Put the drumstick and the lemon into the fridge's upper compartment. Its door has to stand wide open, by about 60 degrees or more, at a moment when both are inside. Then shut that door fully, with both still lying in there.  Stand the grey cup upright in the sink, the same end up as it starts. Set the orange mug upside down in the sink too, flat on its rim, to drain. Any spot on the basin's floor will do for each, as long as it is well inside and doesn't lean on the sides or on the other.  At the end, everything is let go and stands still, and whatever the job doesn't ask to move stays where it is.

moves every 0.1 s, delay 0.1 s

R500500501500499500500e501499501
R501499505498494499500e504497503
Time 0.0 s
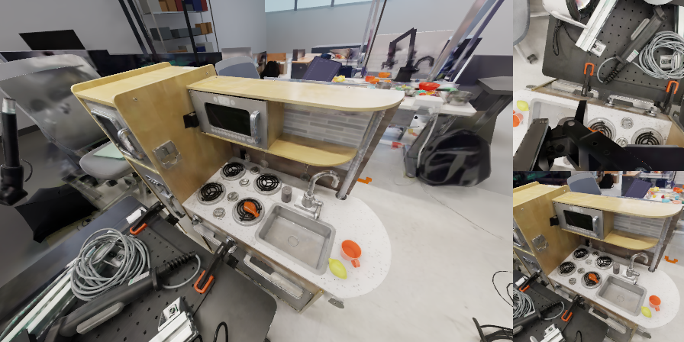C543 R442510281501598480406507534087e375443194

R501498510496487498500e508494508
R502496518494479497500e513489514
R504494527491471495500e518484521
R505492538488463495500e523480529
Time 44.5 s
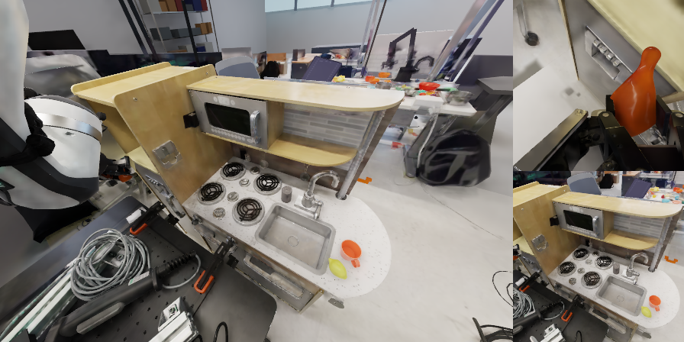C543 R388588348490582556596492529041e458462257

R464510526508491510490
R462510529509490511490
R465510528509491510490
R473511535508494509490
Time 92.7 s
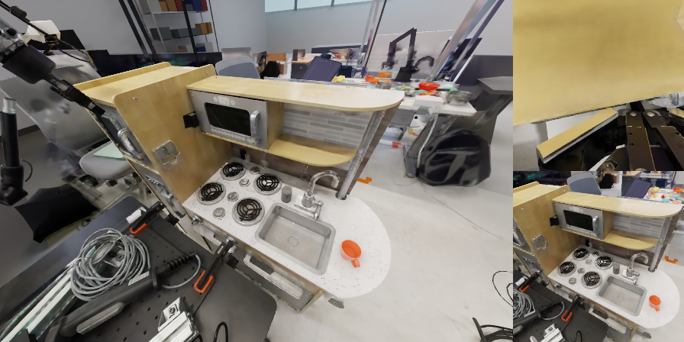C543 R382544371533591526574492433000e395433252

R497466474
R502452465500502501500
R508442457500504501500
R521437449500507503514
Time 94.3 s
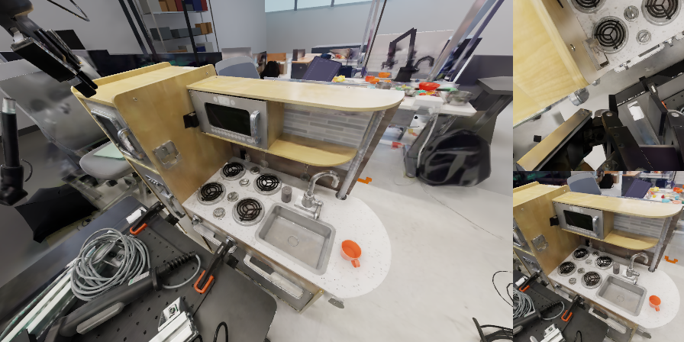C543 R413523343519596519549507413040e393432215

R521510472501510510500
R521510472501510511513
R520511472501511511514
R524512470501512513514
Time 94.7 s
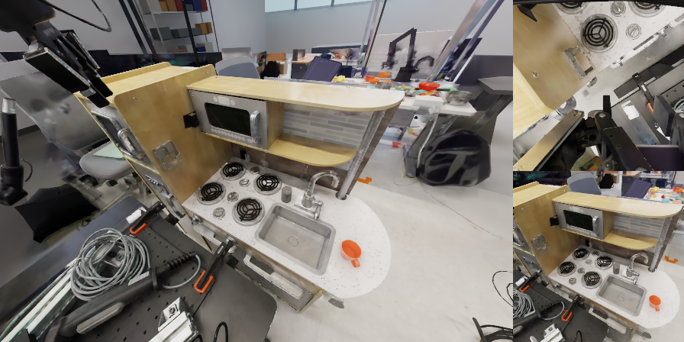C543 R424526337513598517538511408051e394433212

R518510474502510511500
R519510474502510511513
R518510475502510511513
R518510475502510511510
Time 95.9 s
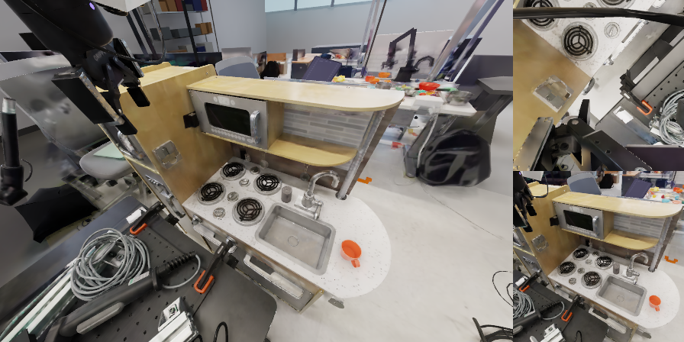C543 R446533323499598518512518402083e396434208

R495504492501502506500
R494504492500502506500
R494504493500502506500
R492503494500501505500
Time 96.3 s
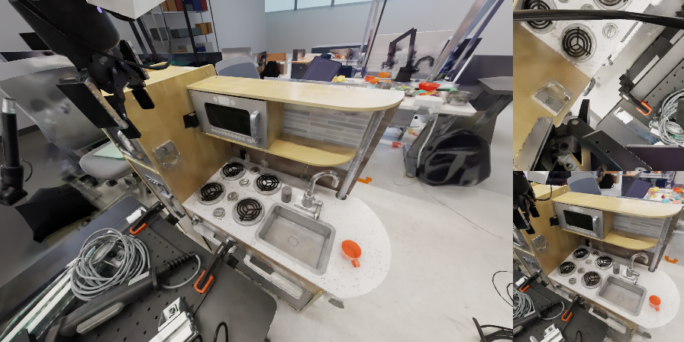C543 R448533321497598519509519402083e396434208

R489503496500500505500
R488503497500500505500
R487502497500500505500
R487502497500500504500
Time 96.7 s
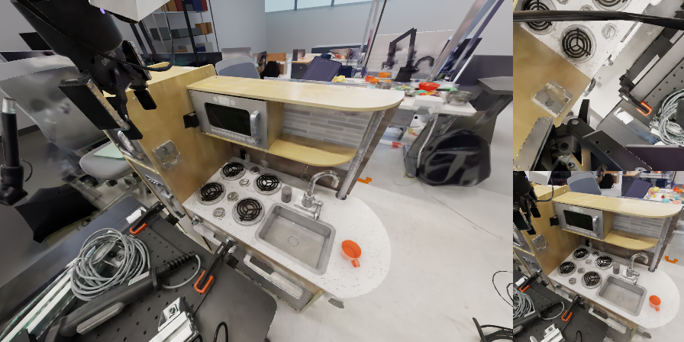C543 R449533320496598519507519402083e396434208

R489502497500499504500
R491501497
R494499498
R496498498
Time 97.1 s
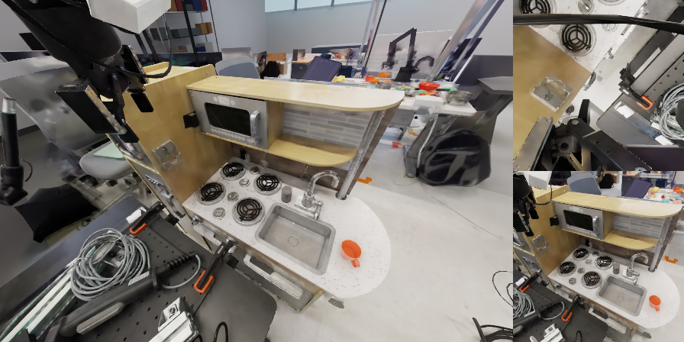C543 R447535320493598519507519402083e396434208

R497497499
R498498500
R499499500
hold
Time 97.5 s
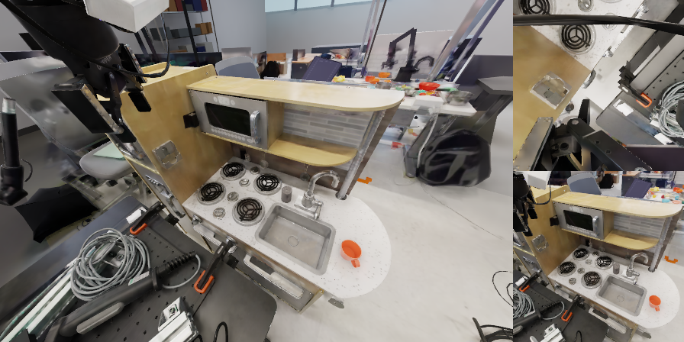C543 R446534320493598519507520402083e396434207

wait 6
R502500501500501500500e501499503
R506501503499504502500e502497509
R513503506499507505500e506495519
R523505510498512508500e510492532
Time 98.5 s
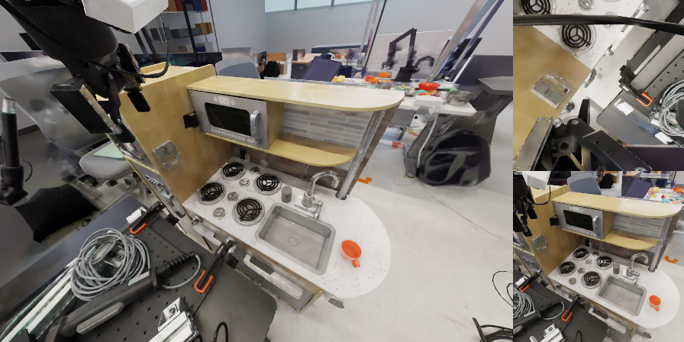C543 R446534320492598520506520402083e396434208

R536509514497517511500e516489547
R549513518496521514500e523488562
R561519521496525517500e532490575
R572525523496527519500e540494585
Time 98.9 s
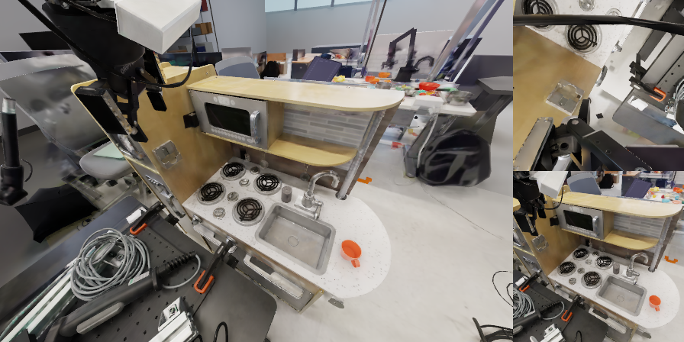C543 R453535322484596523488521403083e400432215

R583533523496529519500e549500591
R594541521497531519500e558509595
R603549518498532519500e567520595
R610557512499533519500e574532592
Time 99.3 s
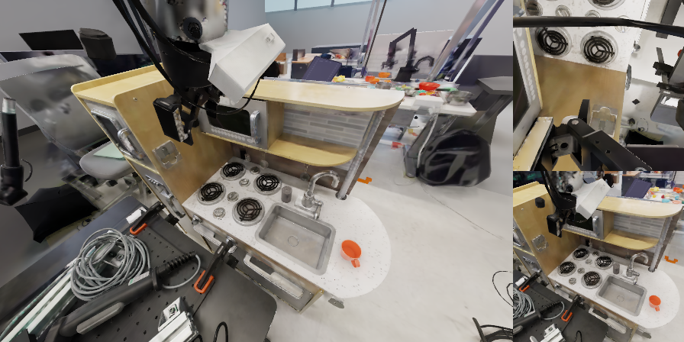C543 R474542326474592531454516413083e410432234

R616565505500532517500e580544586
R586551504499522512500e562538564
R588557498500521510500e564547557
R591562493501523510500e567556550
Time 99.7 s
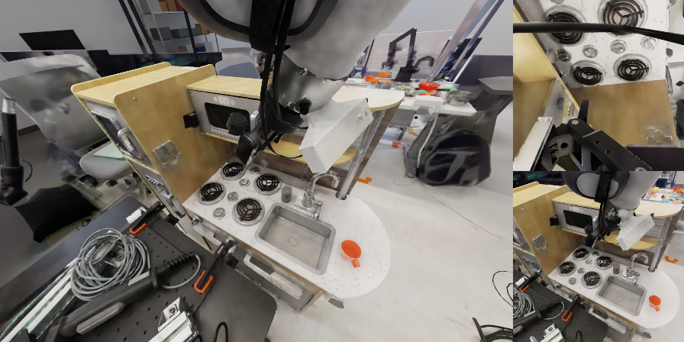C543 R503557325472587541427508432083e428440254

R603572483503527510500e574568545
R579560484502519507500e559557534
R579568477502518507500e561566528
R578573474503518506500e560573522
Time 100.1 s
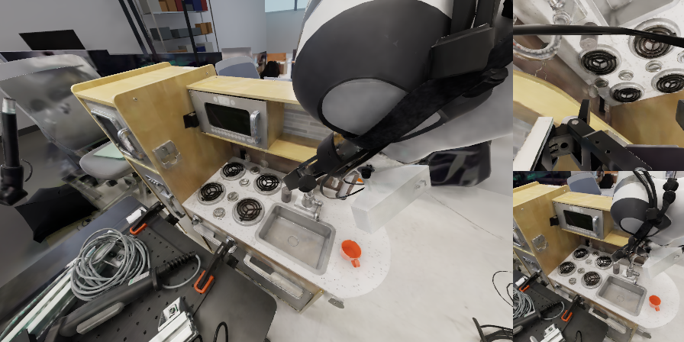C543 R527573319477583551411504454083e444453265

R582580467504520505500e562583516
R580589457504520505500e562591509
R571592454504518504500e557593501
R560589456504515504500e549592495
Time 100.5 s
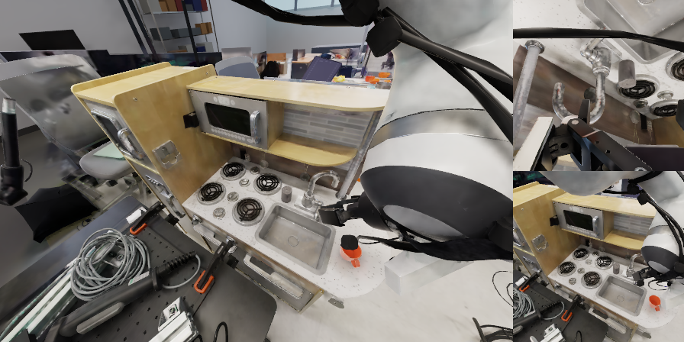C543 R549592307487580558403502475083e459471269

R548582462503512503500e541586491
R538572468503509502500e532577488
R529561475503506502500e524567487
R521549482503504502500e518555488
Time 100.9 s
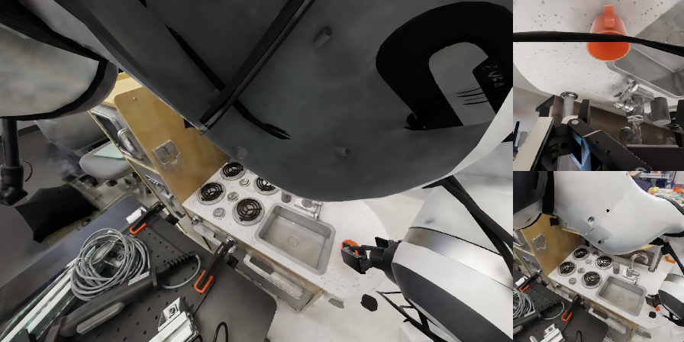C543 R562613294495578562400501490083e470491267

R514536488502502502500e513541489
R509524494e508528492
R505515498
R503510500
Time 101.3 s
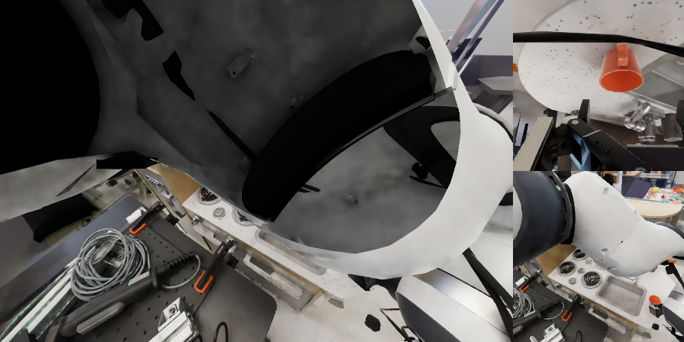C543 R566622290497577563400501493083e473501265

R502509500
R501509499
R500510498
R500510497
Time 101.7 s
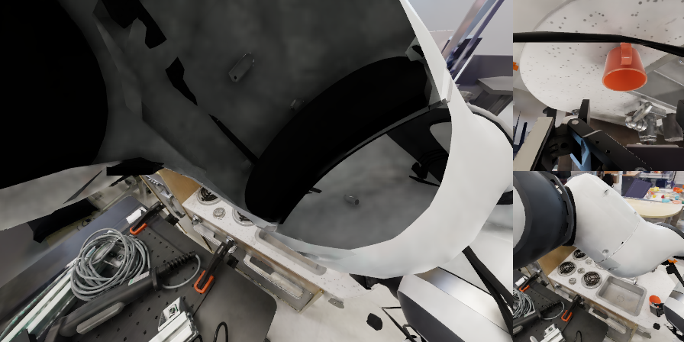C543 R567622291496577563400501492083e473502265

R500507498
R501504499
hold
R501498502
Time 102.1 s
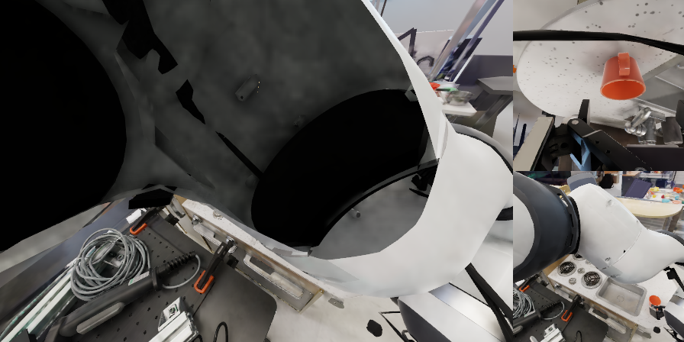C543 R566625290495577564400500493083e474504264

R500497502
R499498501
hold
hold
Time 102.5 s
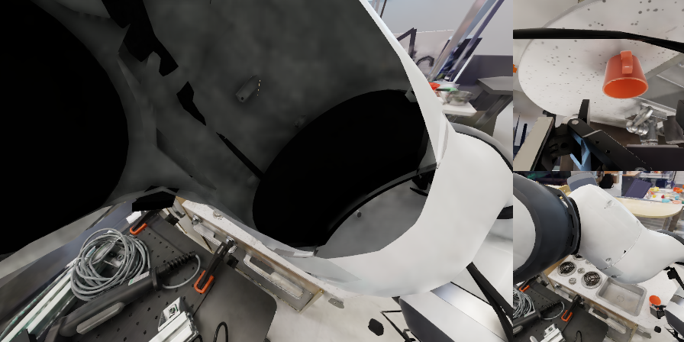C543 R567624290495577564400499493083e474505264

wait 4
R498509508
R497519516
R497530525
R500539529
R504537524
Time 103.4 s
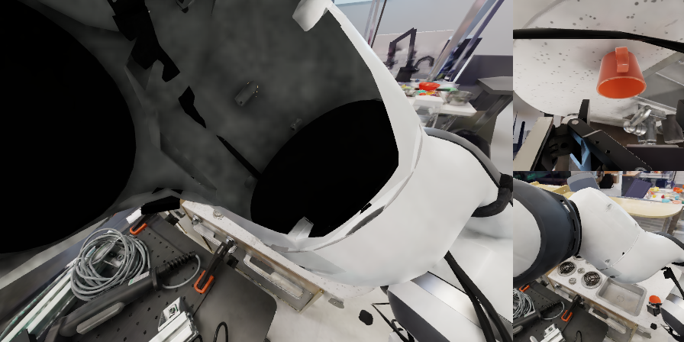C543 R565627295494575565400498493083e474507264

R506534521498501498500
R507531518498501498500
R508525514498501498500
R508521512498501498500
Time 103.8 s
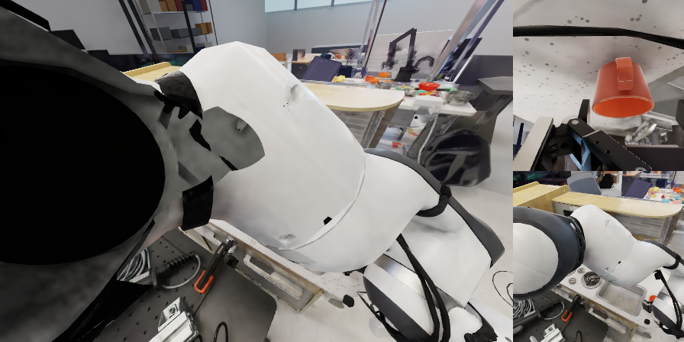C543 R564636301494575565400498493083e474513266

R508515507498501498500
R508511504498501498500
R508508502
R508507501
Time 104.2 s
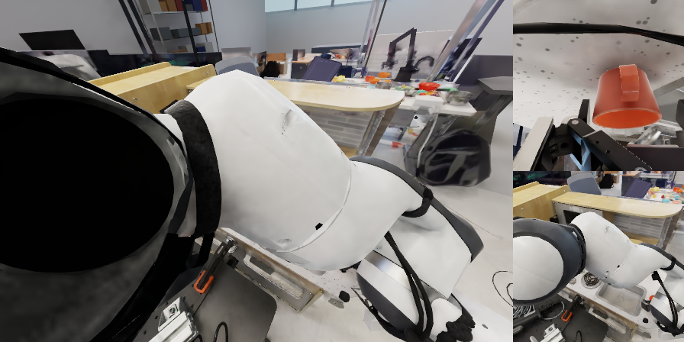C543 R564639303494575565400498493083e473516266

R508506501498501498460
R506506501498500498460
R503505500499500499460
R502503499499500500460
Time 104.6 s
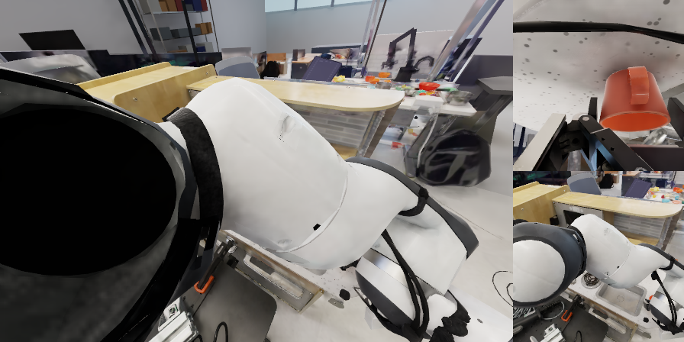C543 R565640304496576565400500494064e473518266

R501501499499500500460
R500502498499500500460
R499502498499500500460
R499502498
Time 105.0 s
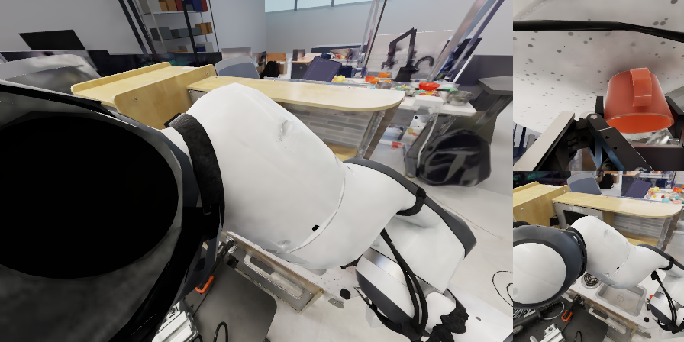C543 R566640304496577564400500494058e473518266

R498501498
R498501498
R498501498
R498497499
R497493499
R496486498
R494479499
R491466499
R488453500
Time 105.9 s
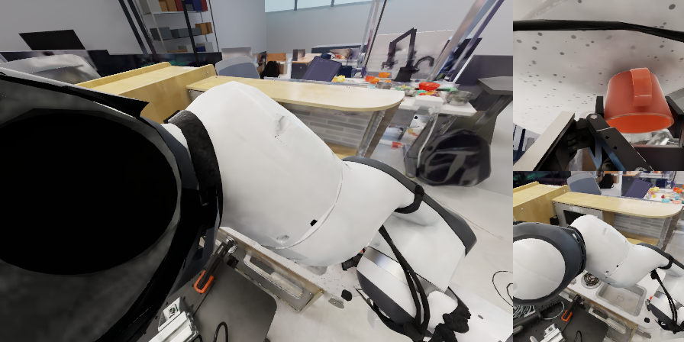C543 R566639303496578563400500493058e473517267

R482440500
R476433500503500501490
R475445500503499501490
R475460501504498502490
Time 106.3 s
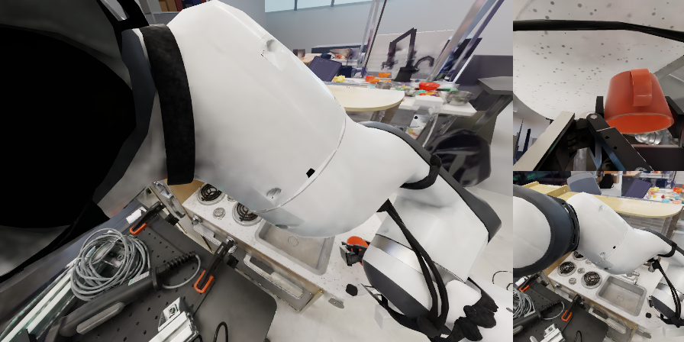C543 R567628302499579562400501496058e471508270

R476475501504497502490
R478485500503496502490
R481488501503496502490
R483487502503496501490
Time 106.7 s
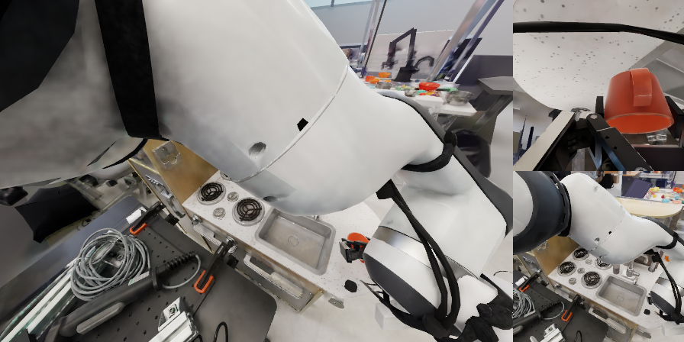C543 R564624302498578562400500497058e470501271

R487486503503497501490
R491488503502498500490
R495492502
R498497500
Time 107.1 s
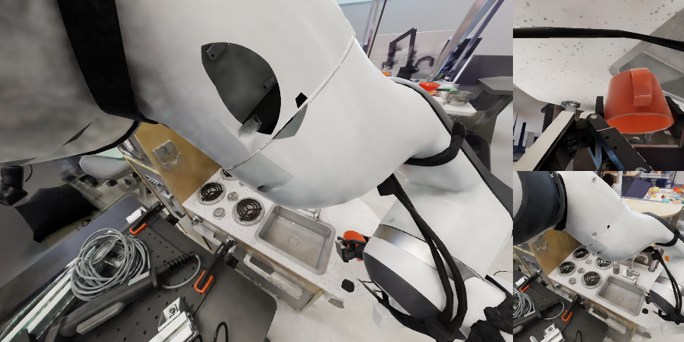C543 R561620302496577564400500494058e469498271

hold
R501503499
R502504499
R503503500
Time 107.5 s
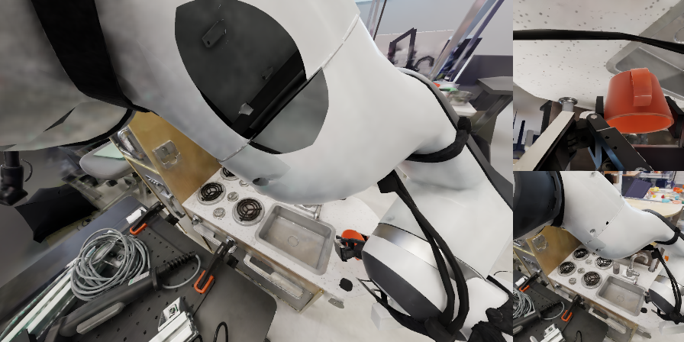C543 R560620302496577564400500493058e469496271

R504503500
R504503499
R504503499
R504503499
R504503499
R501504500498500500490e500503501
R491508503494499501490e496500507
R476513506488497503490e488494516
R458517509481495504490e478486528
R441518511474493504490e466477539
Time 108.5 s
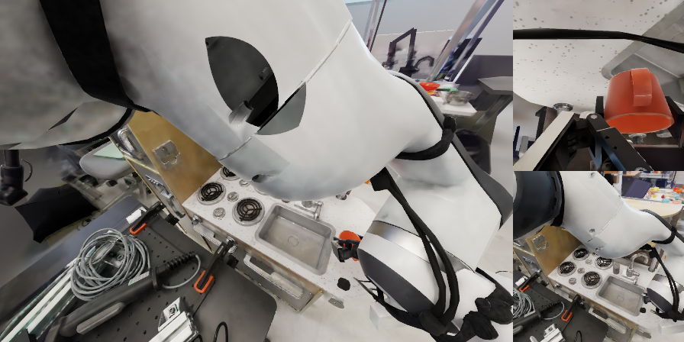C543 R557622302493580560400499490058e467496273

R426514511468491502490e454468546
R417505509465489499490e443458548
R411495506464487495490e434452546
R410486504466484492490e428448540
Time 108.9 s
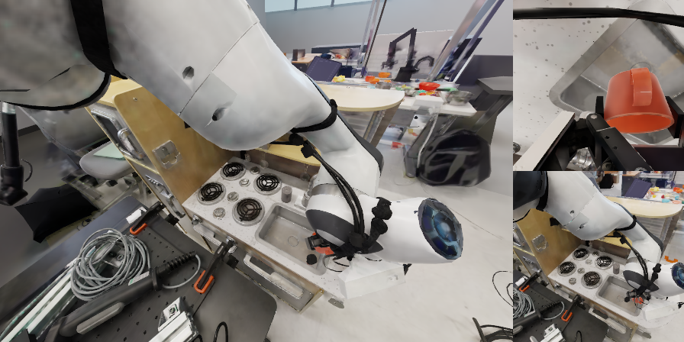C543 R539630306487594530402493479058e457492285

R410478502469481488490e424446532
R413473503473478486490e423446523
R415469505477476484490e424447514
R418468509482475484490e427449506
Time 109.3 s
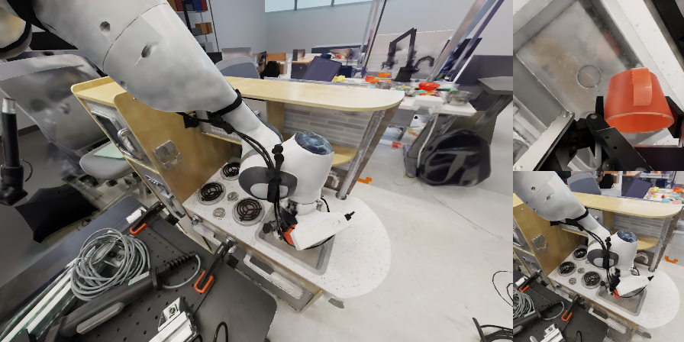C543 R516627311497600496409495458058e437481296

R422468511488475485490e433452498
R428470511493476487490e441457493
R436473508496479489490e451462489
R448477503498484492490e463468487
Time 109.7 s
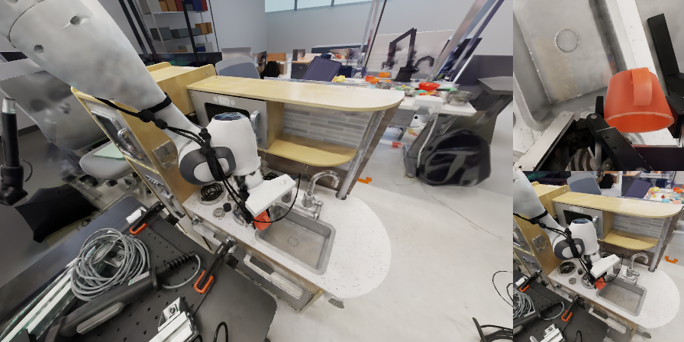C543 R495621319516597484426501433058e418472300

R462482498500490495490e476474487
R478487493501496498490e488481489
R490490490
R496491490
